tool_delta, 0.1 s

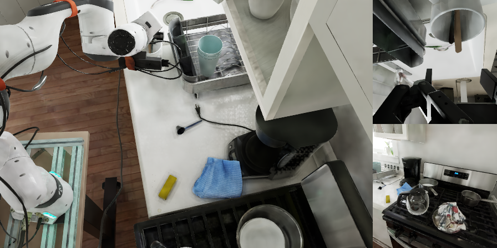R -141 909 834, 10 68 72, -99 2 12, 67. Camera 1136, 0 89 45, 100 0 0

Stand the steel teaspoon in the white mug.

R492506461498500501522
